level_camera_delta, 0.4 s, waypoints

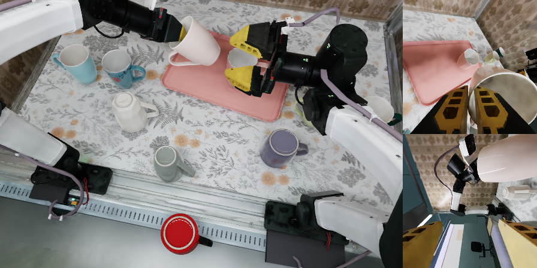R 60 405 340, -98 -2 20, -1 100 4, 89. L -50 481 475, 81 56 14, 51 -58 -64, 7. Camera 701, 0 91 41, 100 0 0

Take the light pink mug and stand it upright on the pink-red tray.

R505508496493500499501 L508522523517520538493
